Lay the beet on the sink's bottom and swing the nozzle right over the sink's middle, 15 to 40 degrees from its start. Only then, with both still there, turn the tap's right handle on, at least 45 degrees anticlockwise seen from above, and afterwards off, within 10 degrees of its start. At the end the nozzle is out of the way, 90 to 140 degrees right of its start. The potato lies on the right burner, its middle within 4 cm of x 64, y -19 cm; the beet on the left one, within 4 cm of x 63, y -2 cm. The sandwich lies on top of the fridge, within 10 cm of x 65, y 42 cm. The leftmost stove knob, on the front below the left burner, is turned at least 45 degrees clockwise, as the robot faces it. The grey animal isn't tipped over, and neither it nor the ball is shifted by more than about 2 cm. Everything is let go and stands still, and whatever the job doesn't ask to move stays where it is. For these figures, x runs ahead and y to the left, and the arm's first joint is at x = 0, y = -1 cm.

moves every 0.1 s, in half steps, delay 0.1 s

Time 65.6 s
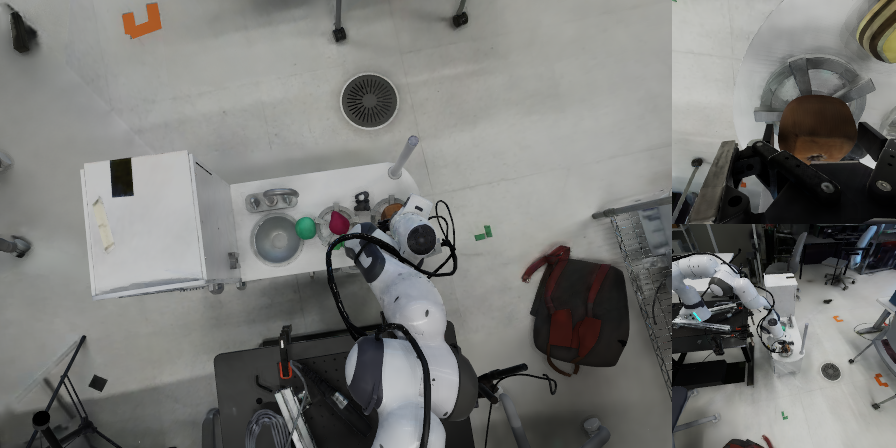C584 R540850290494596526406503466088e529700205

R496432458494512502500
R490416432488524504500
R482426414484538504500
R475442404482546502500
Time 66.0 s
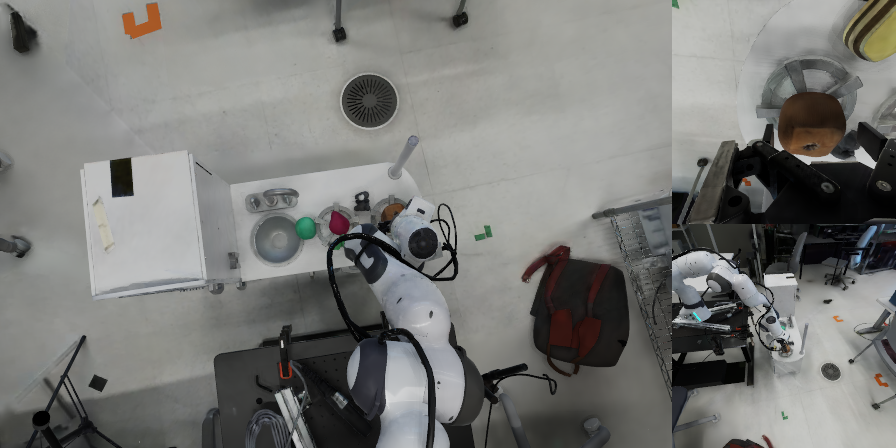C584 R540843285494597525404501473088e528693205

R473462400480550500495
R475476402480552498495
R477482406480552498494
R484484416482550498500
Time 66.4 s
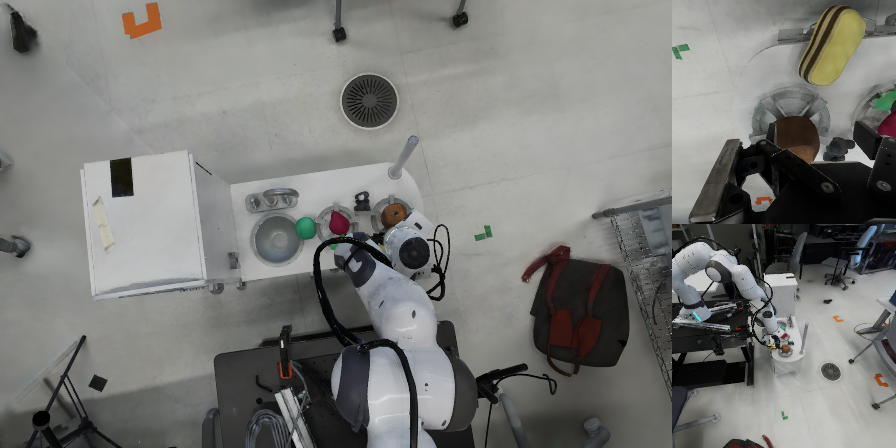C584 R536840274496598518400498493082e522685205

R492482436486540498500
R494480446488534498500
R496480454488532500500
R496480456488530500500
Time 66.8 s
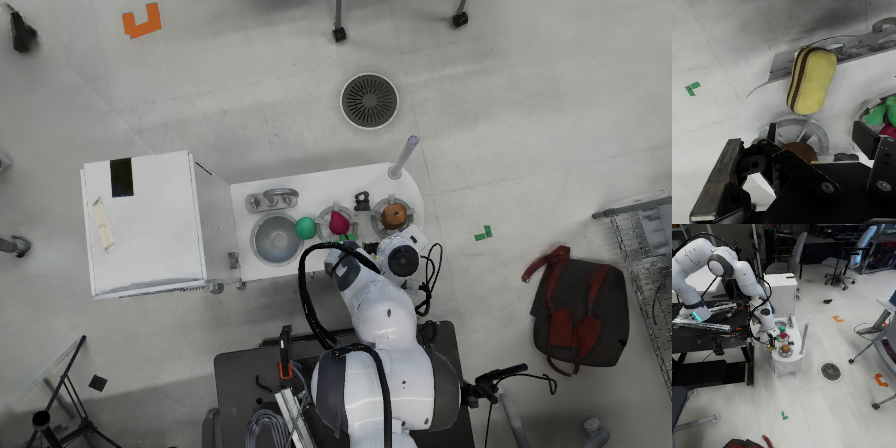C584 R533841266500599512401498511081e516681205

R494482462490526500500
R492482468492522500500
R492482470492520502500
R494482472492520502500
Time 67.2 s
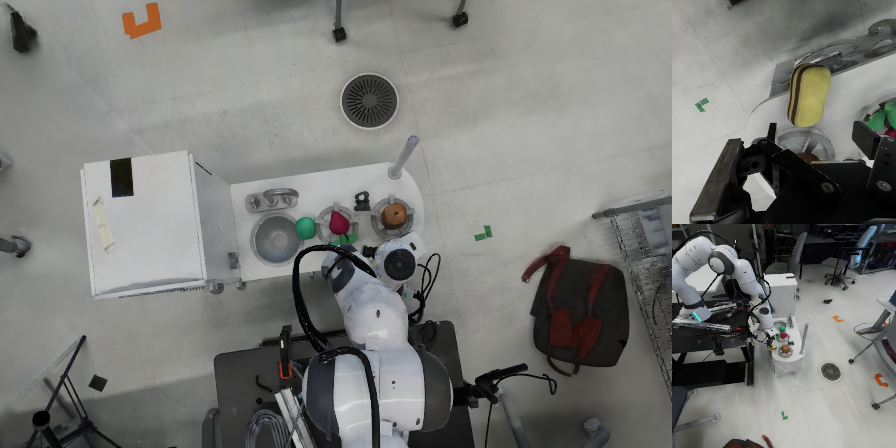C584 R532841261501600509402499521081e513680205

R494482472492520502500
R494482474492518500500
R494484478492514500500
R494484484494512500500
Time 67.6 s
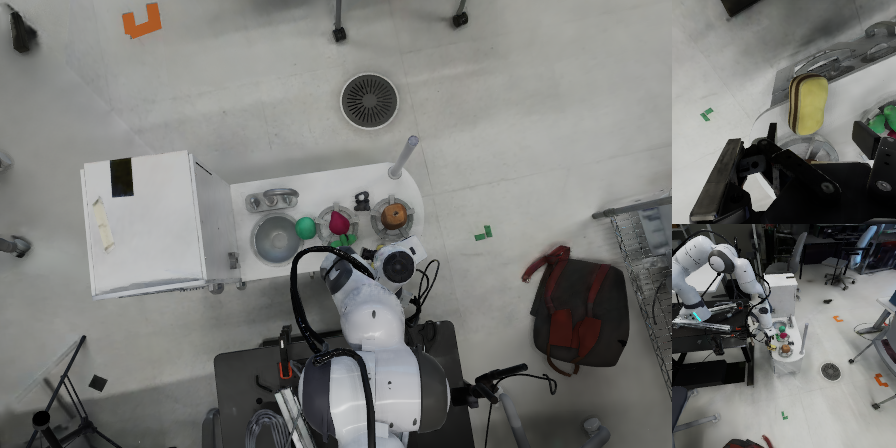C584 R532840258501600507404499527081e511679205

R496484490494510502500
R498484492496508502500
R500482492496508502500
R500482492496508500500
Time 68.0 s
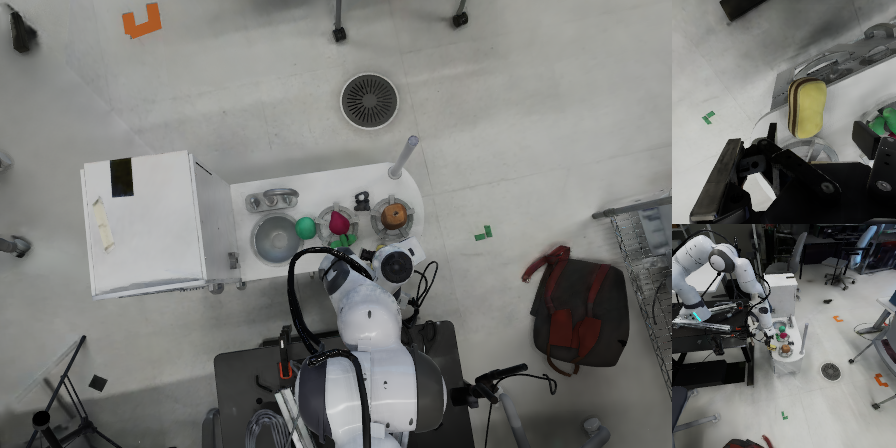C584 R531840257501600506404499529081e510679205

R500484494496506500500
R498488496
R496494498
hold
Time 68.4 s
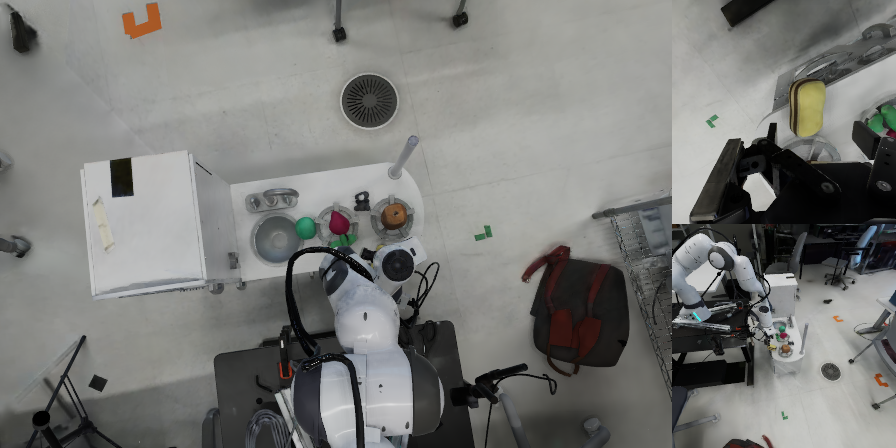C584 R531838257501600505405500531081e509677204

R502504498
R502504500
R502504502
R502504502
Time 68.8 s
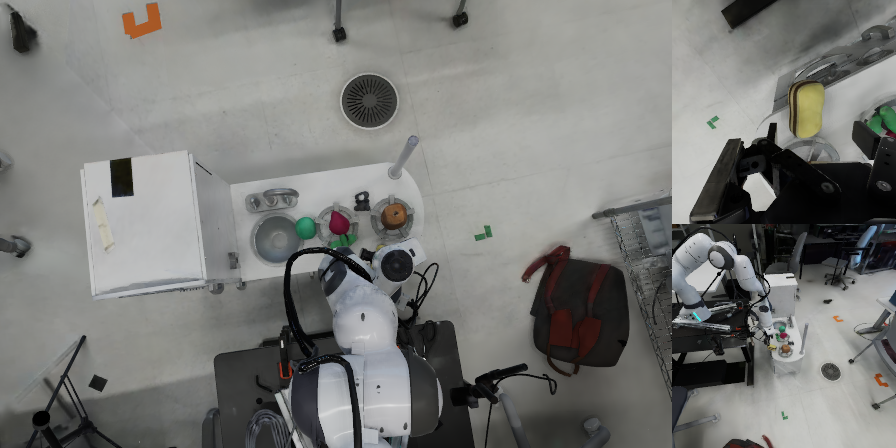C584 R531838256501600504405500532081e508677204

R500504502
R500504502
R500504502
R500504502
R500504502
R500504502
R500504502
R500504502
R500504502
R500504502
R500504504
R500502504
R500502504
R500502504
R500500504
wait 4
